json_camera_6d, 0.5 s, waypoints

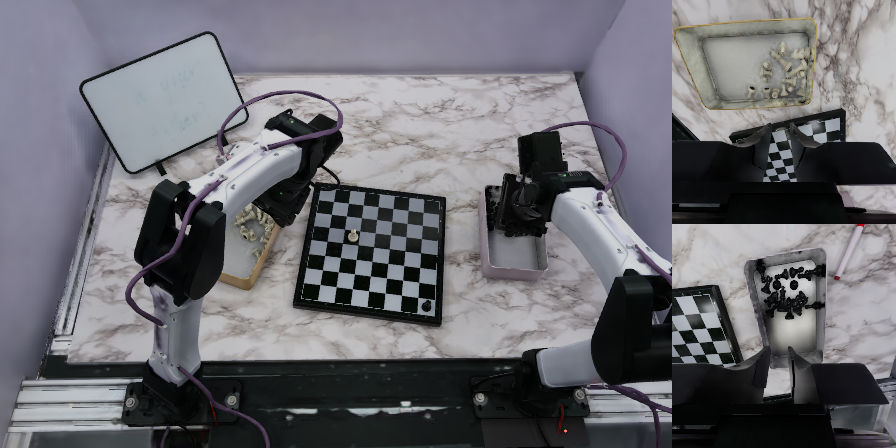R 331 6 982, 9 8 99, 98 19 -10, 30. L -102 -19 992, -39 30 87, 38 -81 45, 31. Camera 953, 1 -48 -88
{"right": {"position": [0.331, 0.006, 0.982], "rotation": [0.201, -0.978, 0.057, 0.976, 0.195, -0.099], "gripper": 0.030}, "left": {"position": [-0.102, -0.019, 0.992], "rotation": [-0.836, -0.510, -0.202, 0.381, -0.805, 0.454], "gripper": 0.031}}

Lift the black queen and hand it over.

{"right": {"position": [0.343, -0.024, 1.004], "rotation": [0.049, -0.999, -0.008, 0.981, 0.049, -0.187], "gripper": 0.030}, "left": {"position": [-0.138, -0.030, 0.990], "rotation": [-0.962, -0.261, 0.077, 0.270, -0.877, 0.398], "gripper": 0.032}}
